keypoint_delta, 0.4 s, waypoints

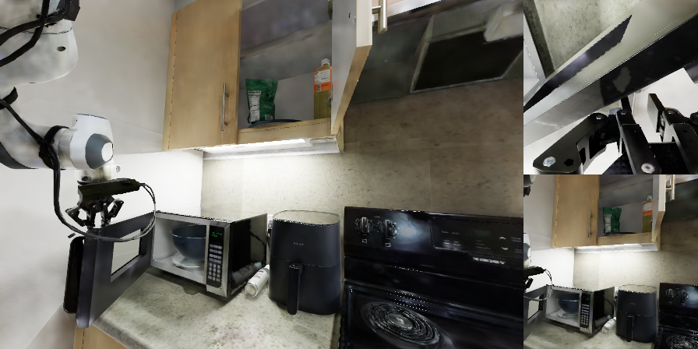R -511 142 597, -12 94 32, -50 22 -84, 24. Camera 399, 0 -8 100, 100 -3 0

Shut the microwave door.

R563500497506495509502500502
